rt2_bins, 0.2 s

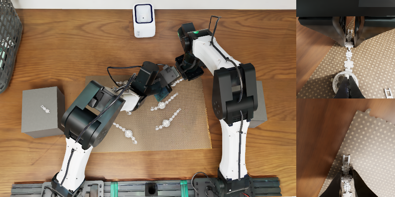R 422 -156 15, -3 -1 -100, -90 -44 3, 11. L 391 -96 23, 40 -72 -57, -88 -48 0, 1. Camera -8 32 903, 36 -4 -93, -3 -100 3

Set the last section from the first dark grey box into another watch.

0 127 129 127 128 129 129 226 128 128 128 128 128 128 253
